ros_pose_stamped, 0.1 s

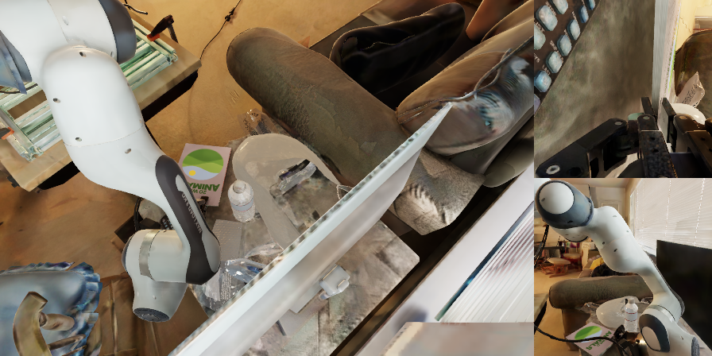R 453 -7 41, -50 72 -47, -29 38 88, 11. Camera 797 -120 814, -30 34 -89, 75 67 0
pose: {position: {x: 0.4531, y: -0.0066, z: 0.0408}, orientation: {x: 0.264, y: -0.817, z: -0.491, w: 0.147}}
gripper: {position: 0.0115}

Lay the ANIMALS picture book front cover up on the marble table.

pose: {position: {x: 0.4633, y: -0.0049, z: 0.0258}, orientation: {x: 0.268, y: -0.831, z: -0.473, w: 0.116}}
gripper: {position: 0.0000}
